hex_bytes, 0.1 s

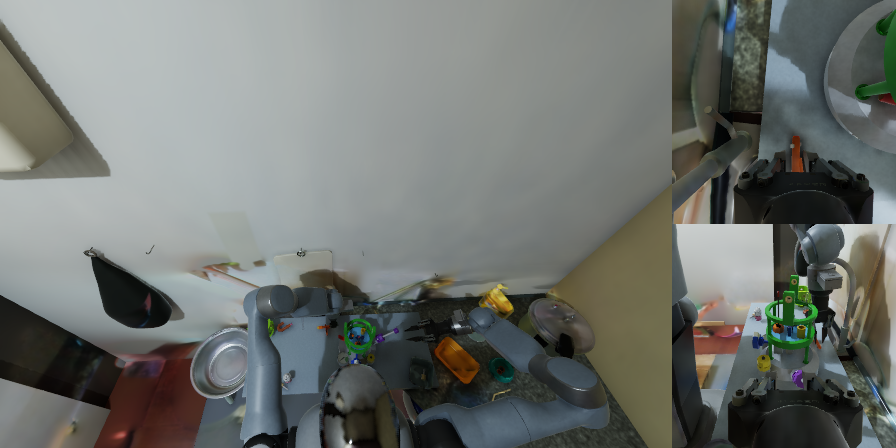R 293 1092 417, -87 50 1, 0 0 100, 33. L -21 1260 535, 0 99 11, 13 10 -99, 24. Camera 1313, 0 72 70, 100 1 0

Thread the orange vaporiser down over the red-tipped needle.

800800800800800800AC28017FC81E800800800CA7
